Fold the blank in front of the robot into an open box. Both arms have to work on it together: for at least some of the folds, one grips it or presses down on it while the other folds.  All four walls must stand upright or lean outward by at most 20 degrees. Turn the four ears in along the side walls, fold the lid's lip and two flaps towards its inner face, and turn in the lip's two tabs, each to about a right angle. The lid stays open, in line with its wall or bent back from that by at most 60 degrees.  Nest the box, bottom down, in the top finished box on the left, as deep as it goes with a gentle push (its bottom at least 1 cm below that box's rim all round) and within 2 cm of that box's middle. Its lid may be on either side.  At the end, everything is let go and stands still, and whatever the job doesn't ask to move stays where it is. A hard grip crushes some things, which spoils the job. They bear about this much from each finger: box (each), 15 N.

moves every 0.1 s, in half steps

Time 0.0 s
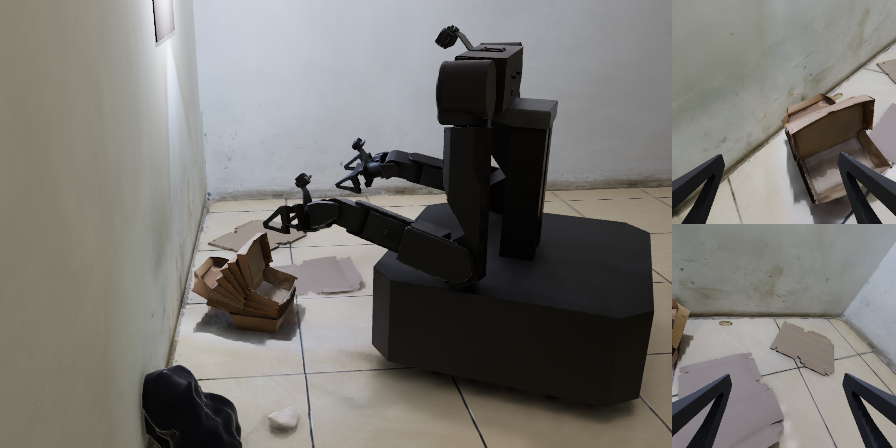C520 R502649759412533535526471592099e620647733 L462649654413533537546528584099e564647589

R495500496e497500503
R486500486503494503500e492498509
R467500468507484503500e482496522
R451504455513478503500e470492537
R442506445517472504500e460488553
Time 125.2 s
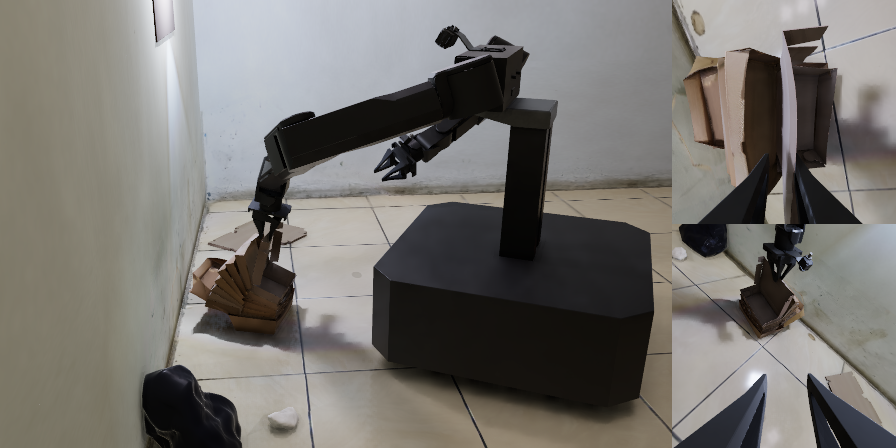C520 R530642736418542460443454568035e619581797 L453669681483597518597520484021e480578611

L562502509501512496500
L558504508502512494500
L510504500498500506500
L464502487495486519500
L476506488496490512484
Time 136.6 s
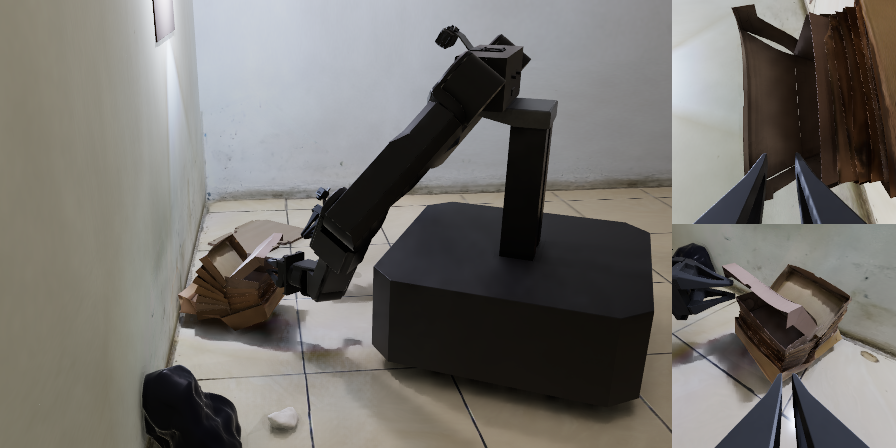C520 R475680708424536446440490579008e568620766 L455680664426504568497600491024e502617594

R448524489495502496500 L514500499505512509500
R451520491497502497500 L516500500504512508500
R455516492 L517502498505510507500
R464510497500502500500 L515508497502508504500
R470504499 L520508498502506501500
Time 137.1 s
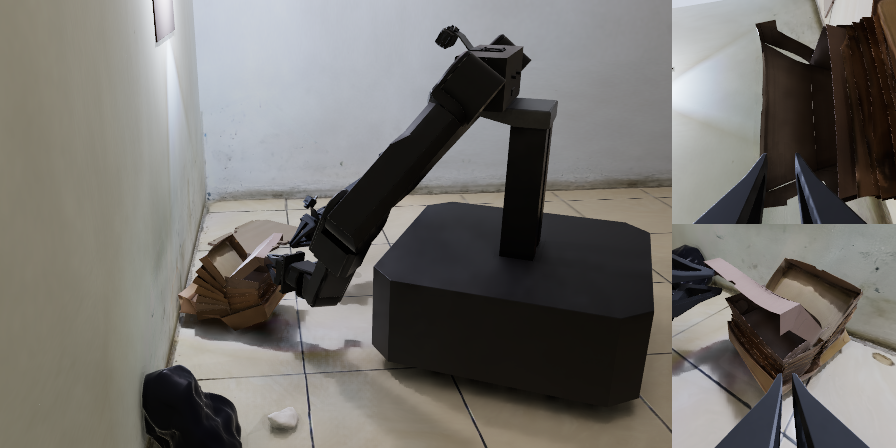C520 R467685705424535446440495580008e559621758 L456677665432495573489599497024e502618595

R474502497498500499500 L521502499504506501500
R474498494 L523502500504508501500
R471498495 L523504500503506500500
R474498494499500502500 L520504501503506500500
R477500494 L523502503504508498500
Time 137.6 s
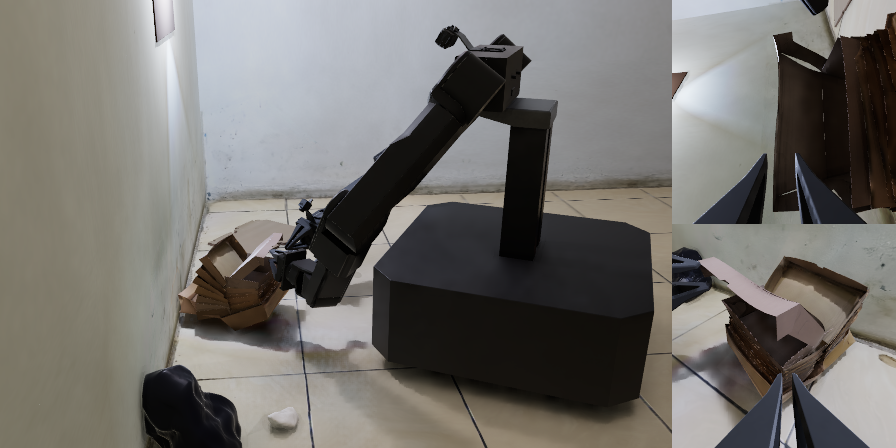C520 R464686703424535445440497580008e556621754 L458674666437490577487599502024e503619595

R477498497 L520504501
R483492499 L515508497
R484490500 L515510497
R486490501 L514510496
R486490501 L514510496
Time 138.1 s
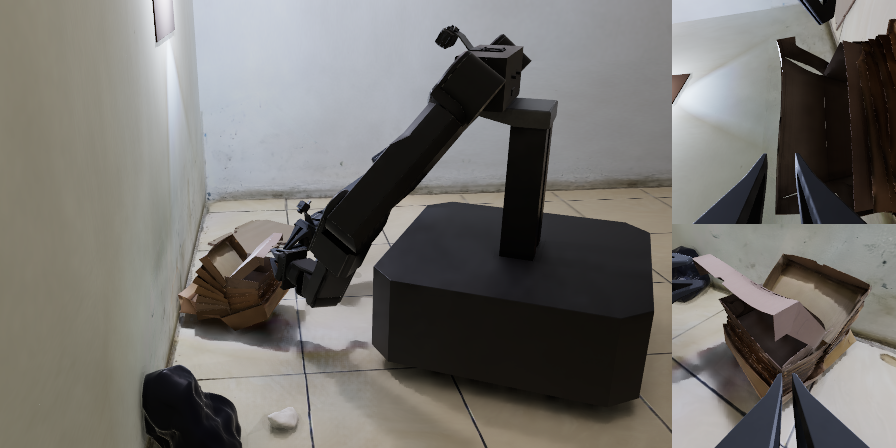C520 R463687703424535445440497580008e555621753 L458674666437489577487599503024e503619595

R487490500 L514510496
R487488500 L514508496
R488490498 L508506496
R496496499 L504502498
hold
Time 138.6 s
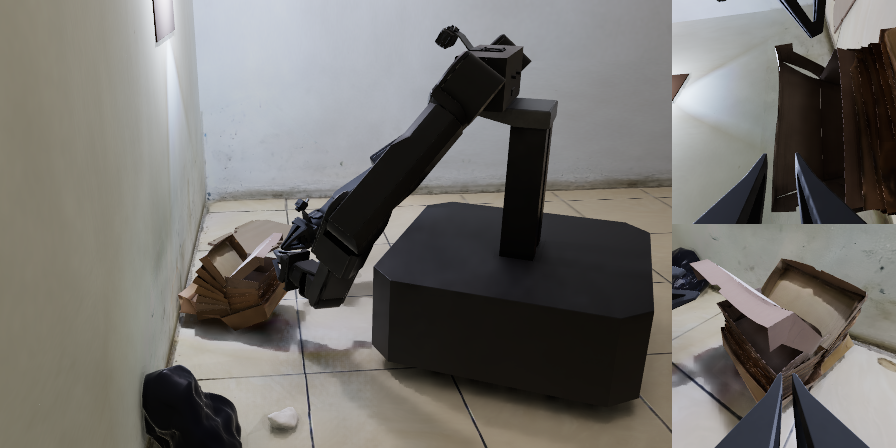C520 R462686703424534445440496580008e553620752 L460675666437490577488599503024e503619595

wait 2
R494502495 L497476516506504502500
R489506488 L492452535510508503500
R487504487 L490446538510506503500
R484504487499500502500 L468476533500498500500
R482506491 L455510528488492496500
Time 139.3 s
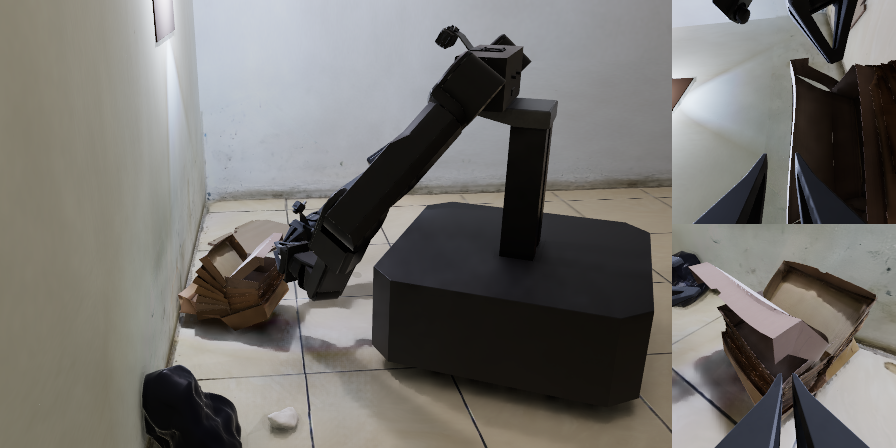C520 R459687700424533444440498580008e551620749 L459672671439491579490599504024e502618596

R480510489502500501500 L460514521490492497496
R481508485 L472494529497500500500
R485510493 L478490521
R492510501 L480490509500498500500
R496510505 L485492506500498500485
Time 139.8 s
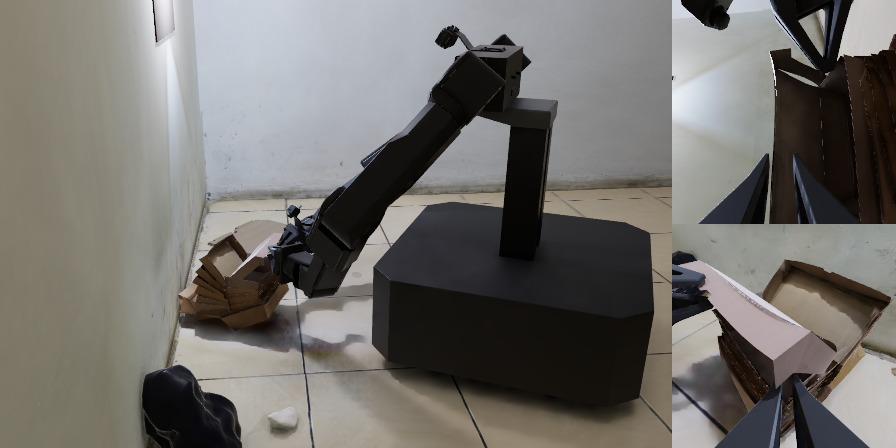C520 R456688697424532444440497580008e546620742 L455674674437496578493600500016e501618599

R496508505 L488488508502500501485
R496506499 L488488508503500503495
R494506498 L487488507
R497504500 L487470513504500501500
R499504502 L489452517507504501500
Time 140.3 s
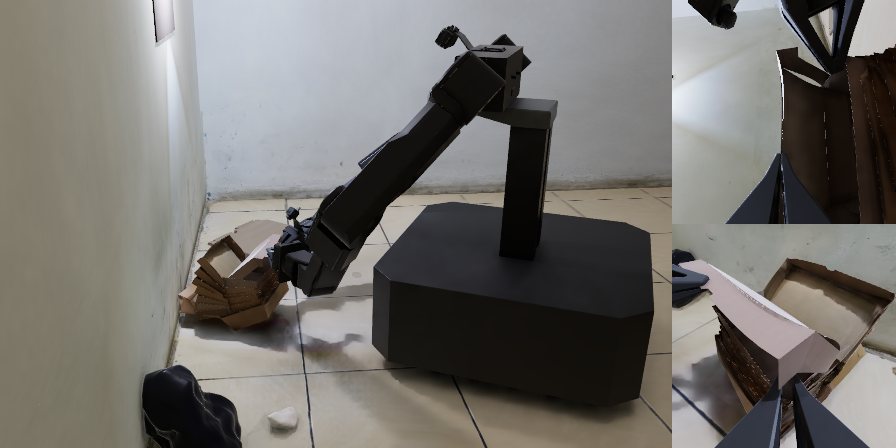C520 R455690697424532444440497580008e544619740 L454672675437495578493600501001e500616599

L482434519509506495500
L471436510506502489500
L460446511501500483500
L452458515498500477500e479456475
L452472512494498475500e482462481
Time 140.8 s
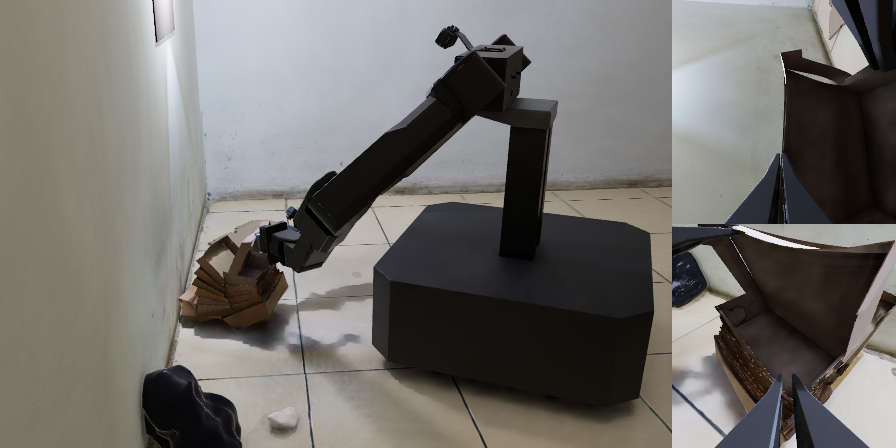C520 R455689697424532444440497580008e544619740 L446664679438507578509600499002e494607595

L455482505497496475500
L469484503497500485500
L480496499496498486500
L485506496495498483500
L488508496497500485500
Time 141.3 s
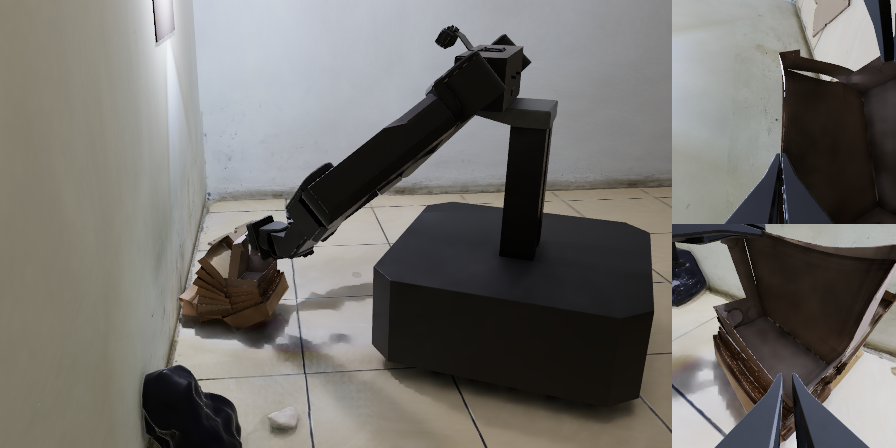C520 R455690697424533444440497580008e544619740 L440666680439522576527596494002e492603594

L489506494497500487500
L495506493496498492500
L498508493498498493500
L502512491499500492500
L500516490496500492500
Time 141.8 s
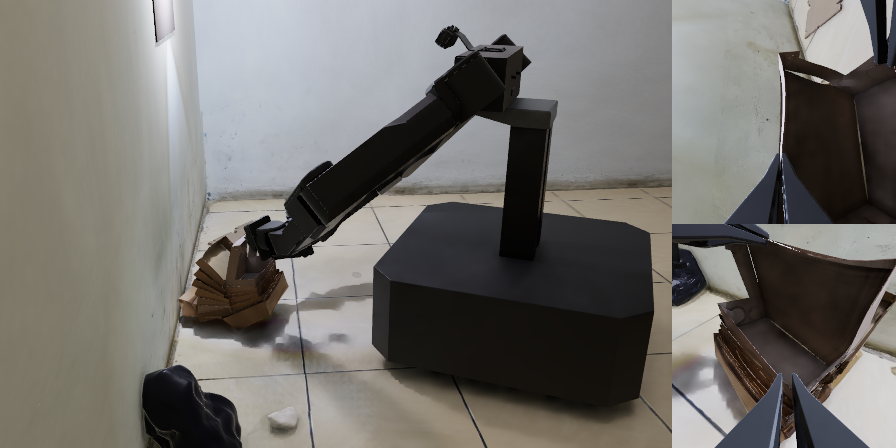C520 R455690697424533444440497580008e544619740 L440668680441527576534594493002e491602594

L500512490497500495500
L499506492
L500508490
L499508489
L499508489
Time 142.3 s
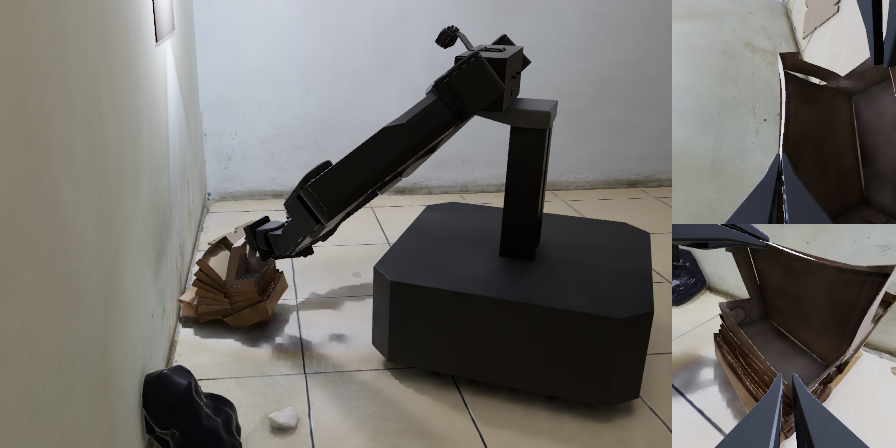C520 R455690697424533444440497580008e544619740 L440668680441528576535593492002e491602594

L499506492
L499506492
L501504493
L499504494
L499504494
L498502496
L497502495
L498502496
L498502496
L498502496
L498500496
L497500497
L497500497
R497498503 L498502496
R495496506
R488498511
R482500519
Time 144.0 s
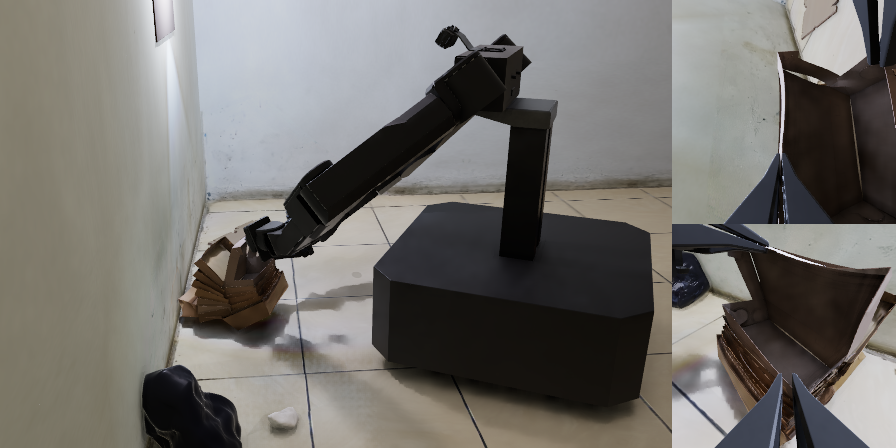C520 R455689697424532443439498579008e544619739 L440668679442529576536593492002e491601593

R482506519
R489508520
R496510515 L494498501
R497508516 L489498501499498502500
R499508517 L480498502499496504500
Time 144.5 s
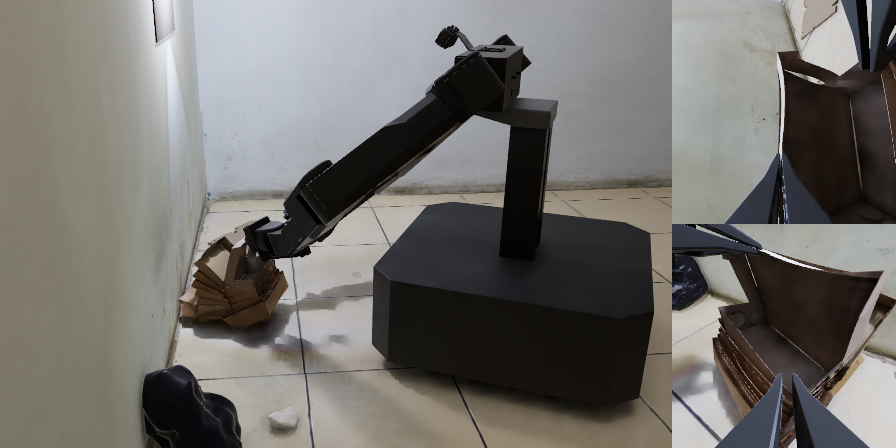C520 R453689697424531443439498579008e541617736 L440668679442529576535593492002e491601594

R500508516 L472498503499496504500
R500508516 L466498504498496506500
R500508516 L465500502497496503500
R500506513 L465500502497496503500
R500506513 L465500502
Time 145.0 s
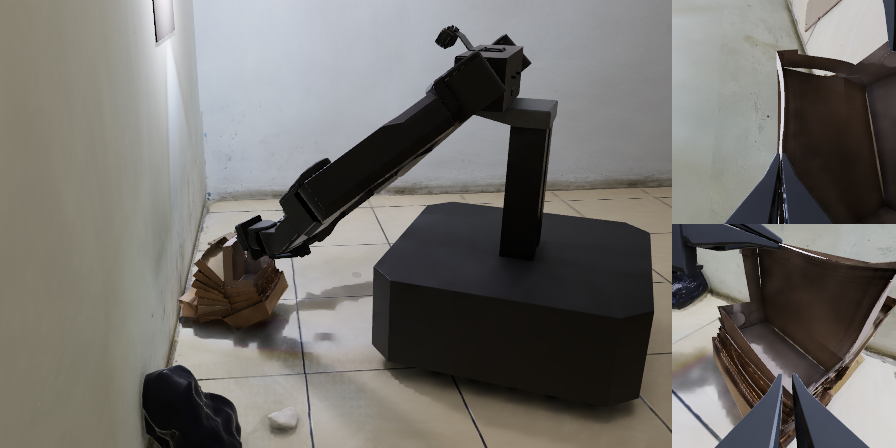C520 R453690697424531443439498579008e540617735 L434668680440528575533594491002e490601598

R500506513 L465500502499496504500
R500506513 L465502502499496504500
R501506511 L474500500
R500504513 L477500500500496503500
R501504511 L477500500
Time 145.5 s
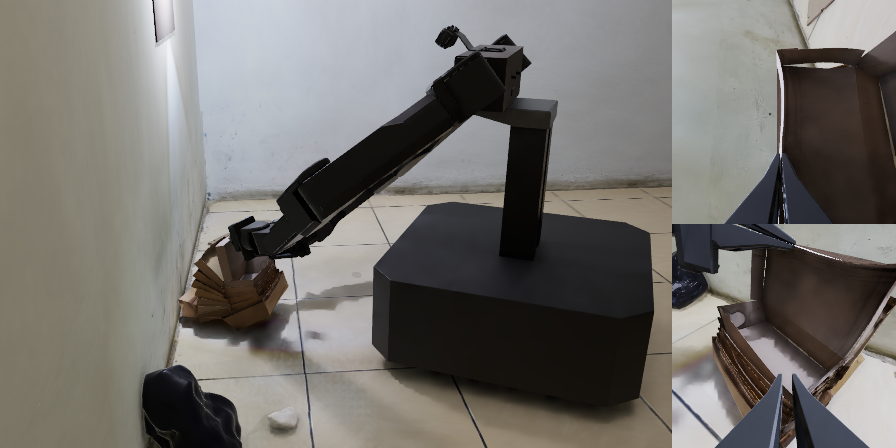C520 R453690697425532443439498579008e540617735 L429669681439528574531595490002e490602601

R500504513 L476500501500498503500
R501504511 L477500502
R501504511 L476500504500498503500
R500504513 L485498506503500503500
R500504513 L497496507504502501500
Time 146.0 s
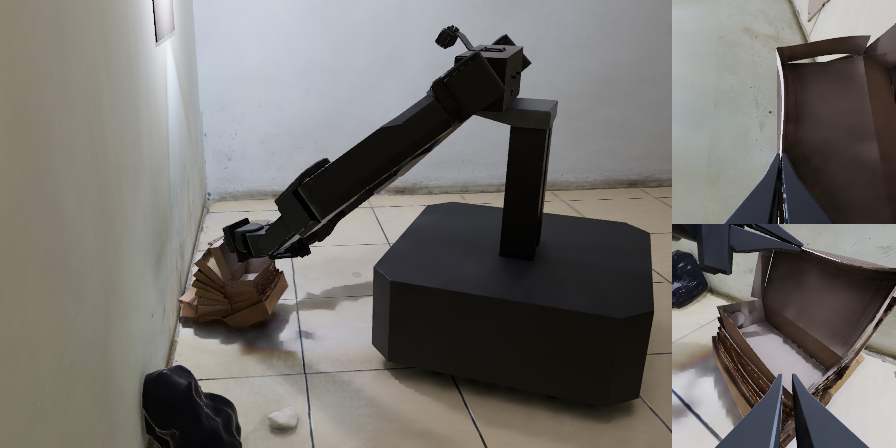C520 R453690697425532443439498579008e540617735 L425670681439527575530595489002e490603604

R501504511 L499494507
R498504512 L502496510
R498504512 L502494510
R498504512 L504496511
R498502512 L504496511
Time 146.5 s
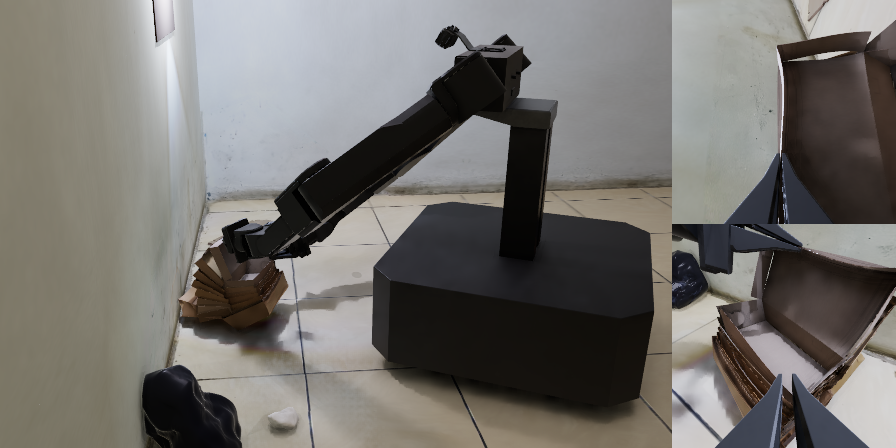C520 R453690697425532443439498579008e540617735 L425670681439527575529595489002e490603604

R500502510 L504494511
R500502510 L506496512
R500502510 L506496512
R500502510 L507498511
R500502510 L505498509
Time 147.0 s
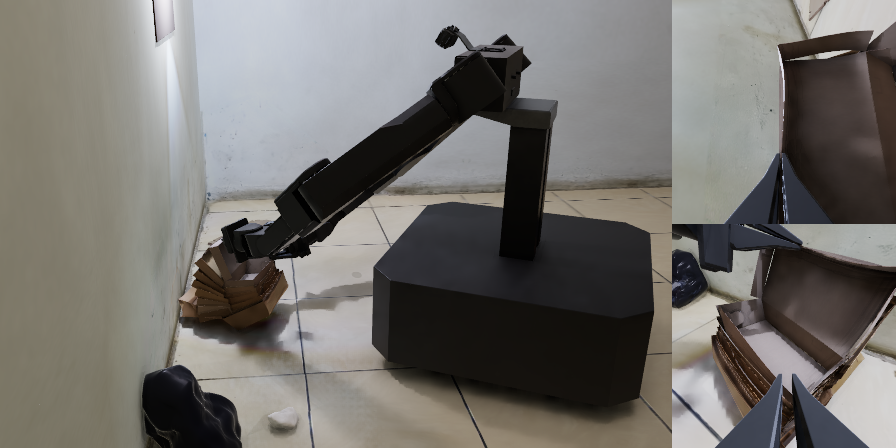C520 R453690697425532443439498579008e540617735 L425669681439527575530595490002e490603604

R500502510 L505498509
R500502510 L505500507
R500502510 L503500505
R500502510 L503500505
R500502510 L502500504
R500502510 L503500505
R500502510 L502500504
R500502510 L503500505
R500502510 L502500504
R500502510 L503500505
R500502510 L502500504
R500502510 L503500503
R500502510
R500502510
R500502510 L502500501500502500520
R500502510 L502500501500502500520
R500502510 L500500500499500502513
R500502510 L498500496
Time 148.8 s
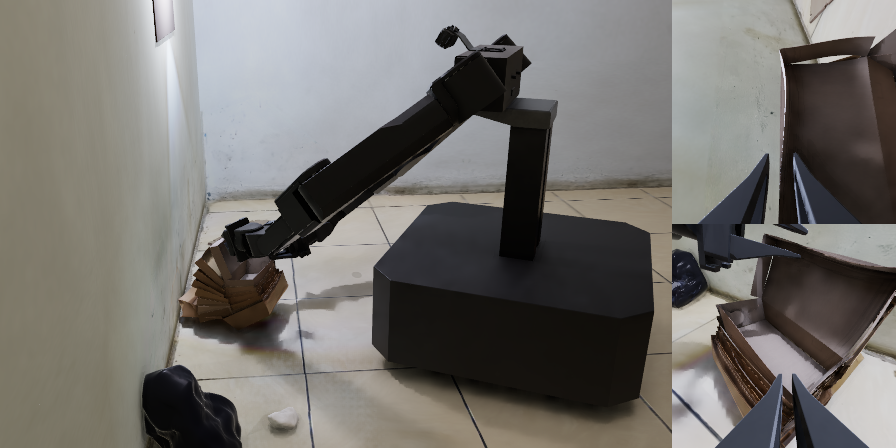C520 R453690697425532443439498579008e540617736 L425669682439526575529595491021e490603604

R500502510 L498502496
R500502510 L498502496
R500502510 L497502495
R503494513 L512496494498502499500
R505486517 L529492495500502497500
R515476523 L534480499499502494500
R523470519493502502500 L522474495495500493500
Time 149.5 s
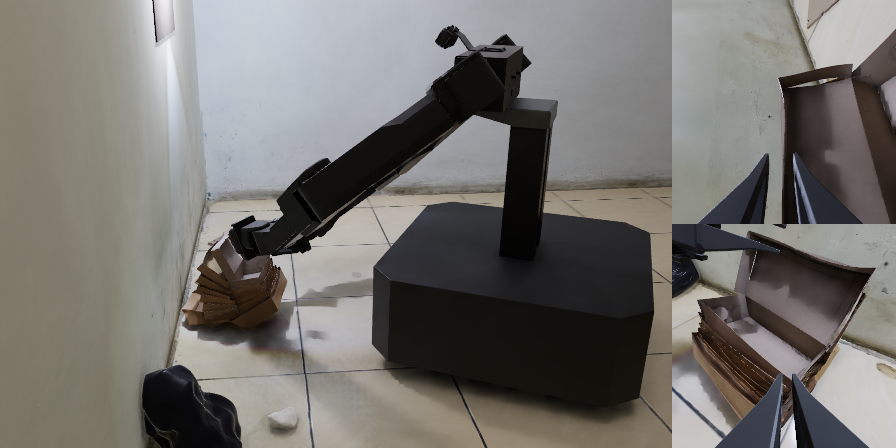C520 R454689704424536446441494580008e544617743 L431669682440529574534594490021e489601601

R542462511489498504500 L523468500490498487500
R554458503489496504500 L522456508488494483500
R559450509491496505507 L522458510488492477500
R558448514491496505507 L526476506483492473500
R557450512489496504510 L524494502480490474500
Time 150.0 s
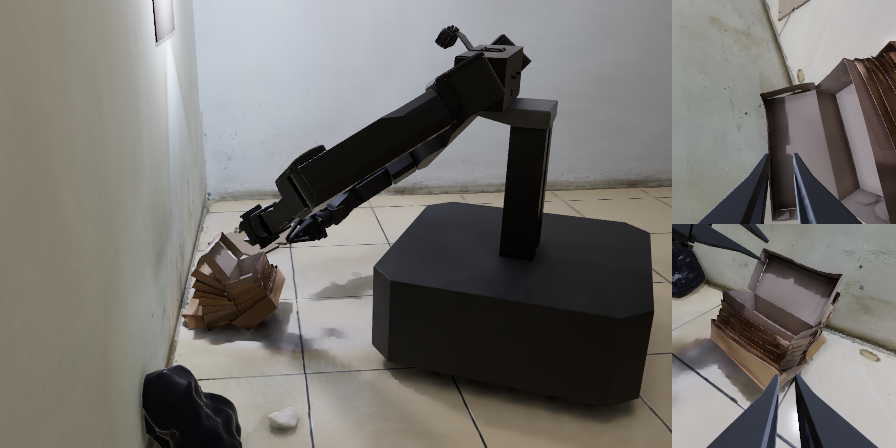C520 R466683713424536446441495580015e560618761 L438668682444554563555581479021e487593596

R556454514491496505507 L518500499479488475500
R559456517492498504510 L509510502479486475495
R562460522493498502507 L504514508480486476495e491494527
R553462514492498504507 L499518517480488476495e492500542
R541468507492498504500 L491520518482484475500
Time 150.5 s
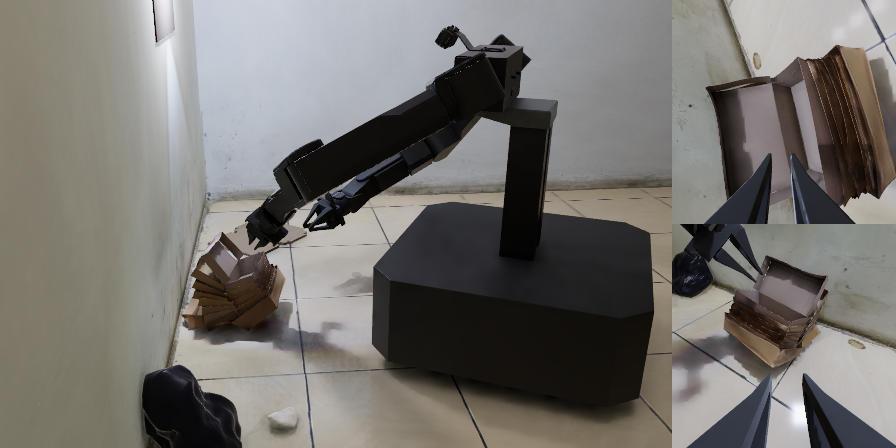C520 R478677723424535446441495581027e573616773 L445676681456579543577558472016e485591602

R522474489492496504500 L479524506479482475500
R509480482495496503500 L469518506479482478500
R504486483495498503500 L465516505481482479500
R504484483495498503500 L468514505484484482500
R505486484493498502500 L468508502486486489500
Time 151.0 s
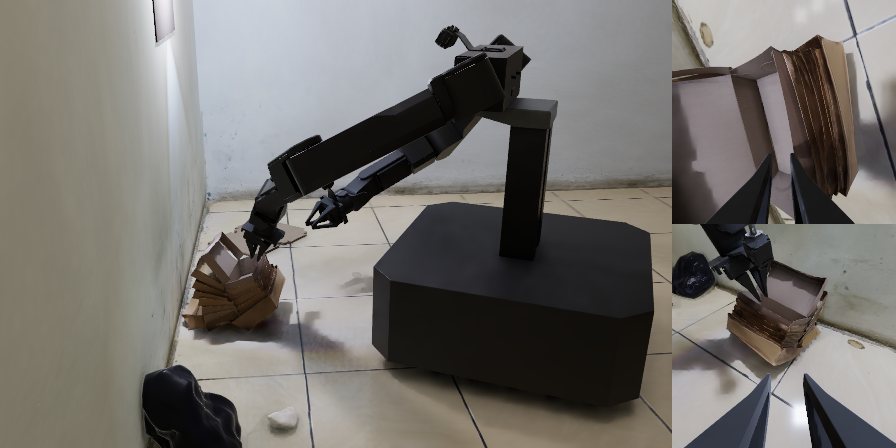C520 R480676723424535445440495580028e575615775 L445685682473593523591533474016e484592616

R504486483493498502500 L473502499489488491495
R503492490 L480498499492490491495
R504496495 L483498502492492491500
R503498497 L481492505495494493500
L485488506500496497500
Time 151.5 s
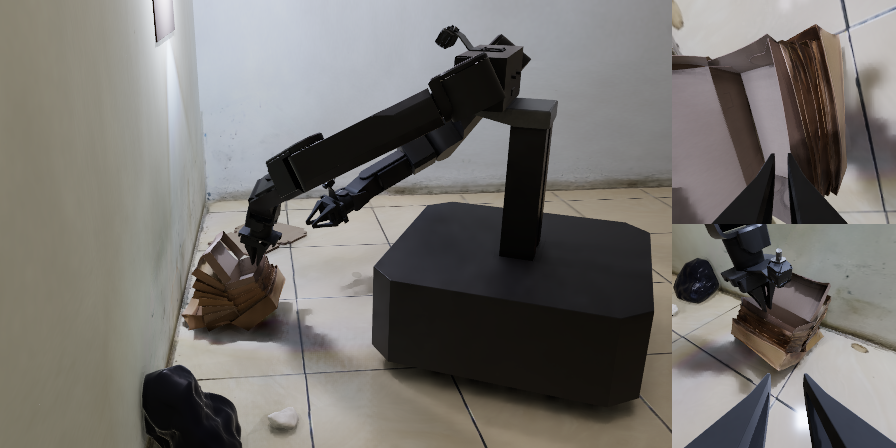C520 R480674721424533444440497580028e575616775 L445688682481597515595522476011e484593624

L492486501500498497500
L496486499
L487486500
L487486503
L486486501
L487486500
L486486501
L487486503
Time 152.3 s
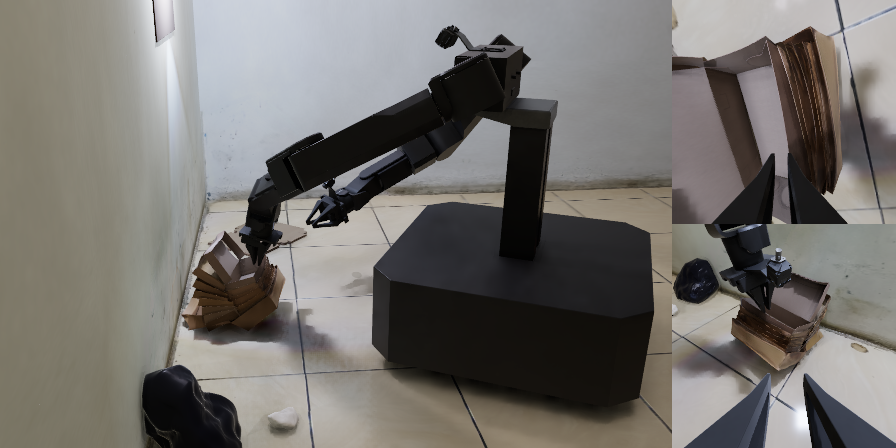C520 R480674721424533444440497580028e575616775 L446688682483598514595520476011e484593624

L487486503
L492490501
L497498500
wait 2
L496504499500498500500
L491508498500496503500
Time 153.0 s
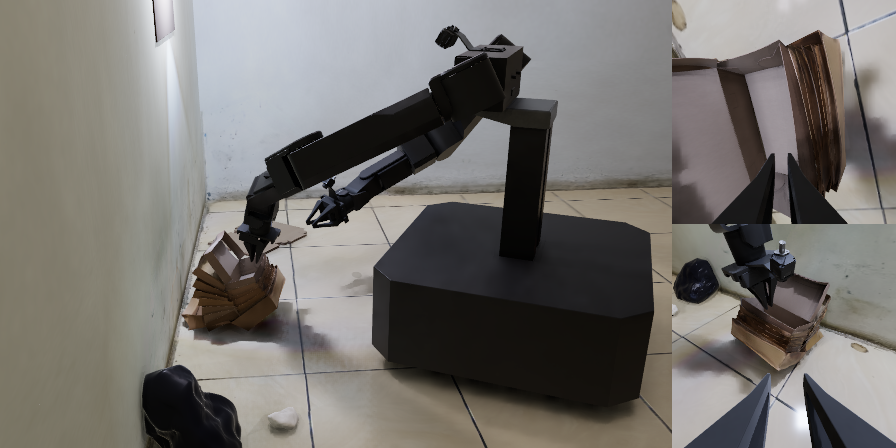C520 R480674721424533444440497580028e575616775 L444686682482597514595521477011e484592625

L487512494499492504500
L491516498499494504500
L493518502499494504500
L497520503499494504500
L504522501
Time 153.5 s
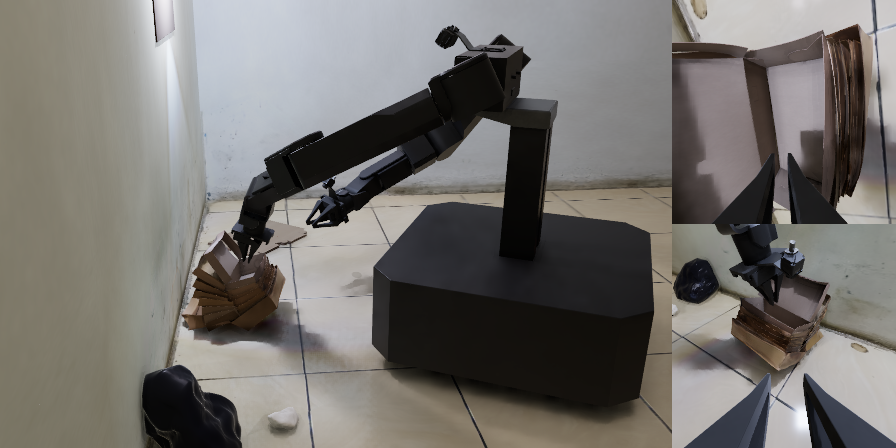C520 R480674721424533444440497580028e575616775 L439686683476596514595526484011e484592626

L507526498497498500495
L501526496497496503495
L500526497497496503500
L503528497497496503505
L500528497497494503500
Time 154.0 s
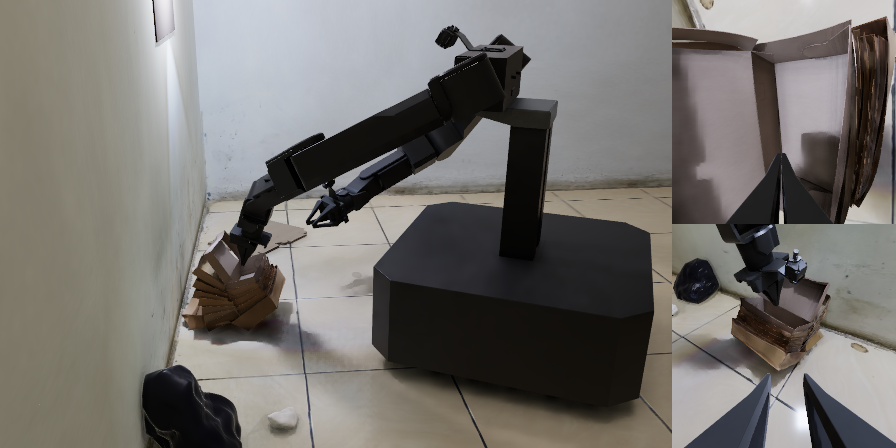C520 R480674721424533444440497580028e575616775 L436689682472595513595529488001e485594628

L503528497497494503500
L504524498
L510526498
L510530498497502500500
L511532496
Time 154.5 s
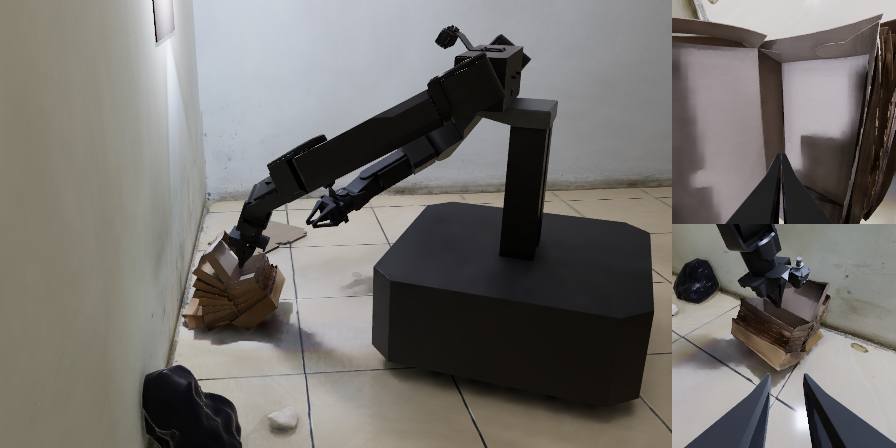C520 R480674721424533444440497580028e575616775 L435691683470594513594532491001e486596631

L514534496496502502500
L512532492
L515532491
L513532493
L512534494496502502500
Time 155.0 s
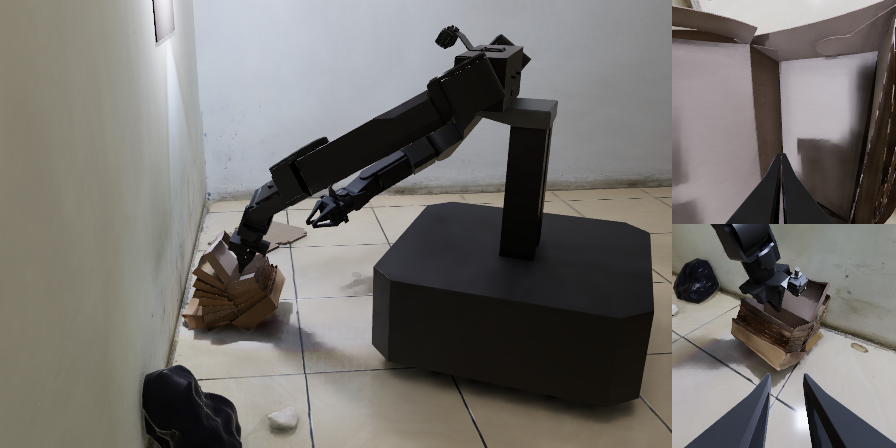C520 R480674721424533444440497580028e575616775 L434694682468594513594533491001e488597633

L514534496
L515534494
L518524494
L521516494
L528514494499502502500
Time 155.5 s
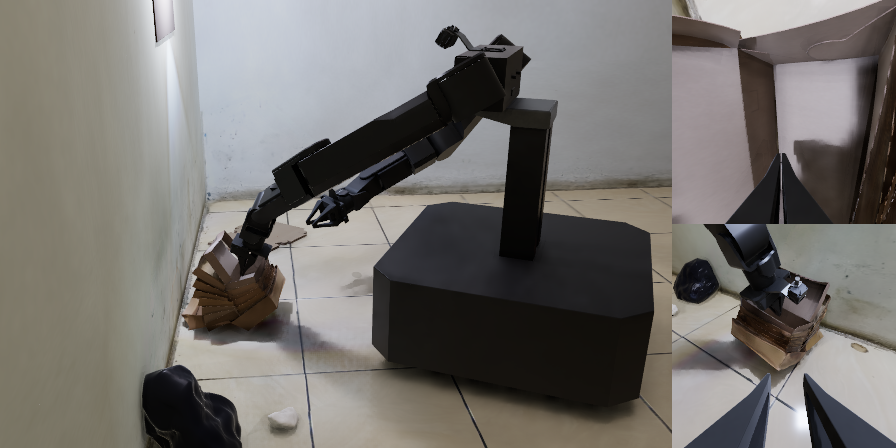C520 R480674721424533444440497580028e575616775 L436696684466593512593535491001e489599634

L530516491500502503500
L531518484499502502500
L532516490497502503500
L527514499
L530516498499504502500
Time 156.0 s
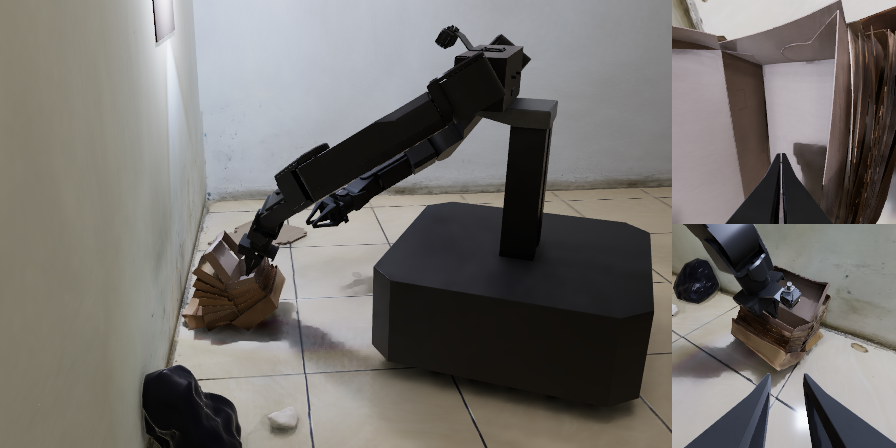C520 R480674721424533444440497580028e575616775 L439696683462592512592539491001e488600628

L525516492
L529516490497502503500
L527514489
L528516491497504500500
L525516492497502503500
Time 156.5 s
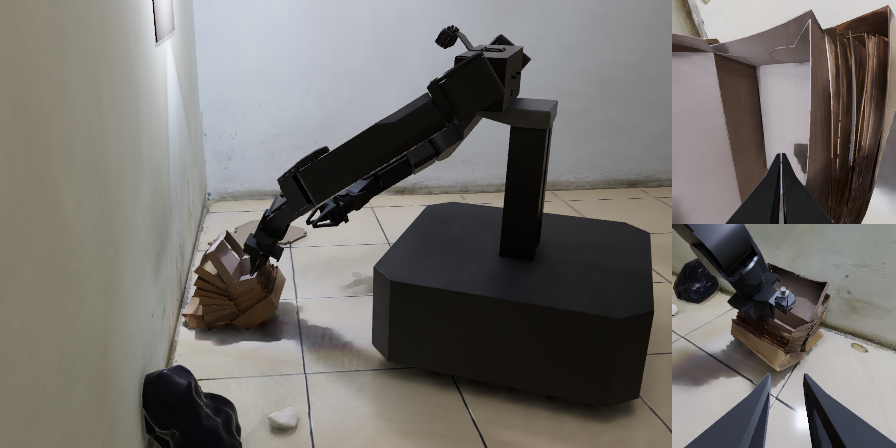C520 R480674721424533444440497580028e575616775 L442696683458590511590543491001e488601625

L528518491
L536522490499504502500
L534522489497504503500
L529520490
L528520491496502502500
